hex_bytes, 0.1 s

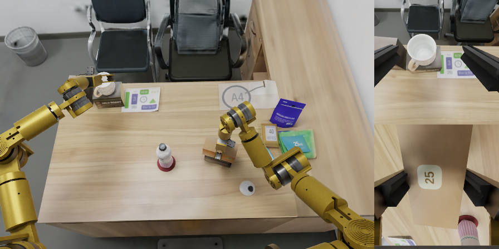R 135 1193 475, 4 99 15, -30 15 -94, 67. L -405 1018 757, -2 75 66, 100 0 3, 90. Camera 1324, -1 89 45, 100 2 0

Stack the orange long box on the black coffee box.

7FB8028108008008005FB800800800800800800000
